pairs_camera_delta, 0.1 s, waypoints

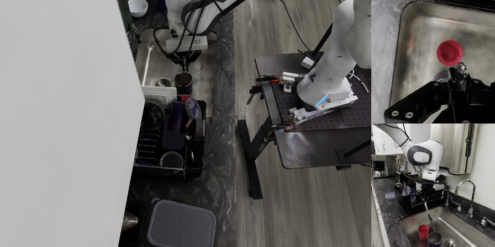R -1 -222 973, 7 61 79, -100 10 1, 9. Camera 926, 0 -46 -89

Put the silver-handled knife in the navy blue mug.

position x=+1 y=+2 z=+9 rotation rx=-1.3 ry=-1.6 rz=+0.4 grip=-9
